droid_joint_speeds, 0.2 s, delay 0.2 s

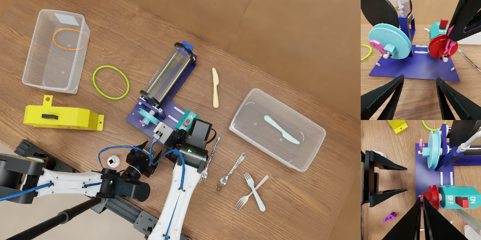R joints 11 93 73 -61 -25 -73, 303 -127 141, 3 43 -90, 100 -9 -1, 5. L joints -72 106 51 5 -56 -46, 252 -75 81, 88 -7 -47, -8 -100 0, 59. Camera 271 -180 959, 14 8 -99, 49 -87 0

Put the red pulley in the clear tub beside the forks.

[0.00, 0.00, 0.04, -0.03, 0.00, 0.00, 1.00, 0.00, 0.00, 0.00, 0.00, 0.00, 0.00, 0.35]
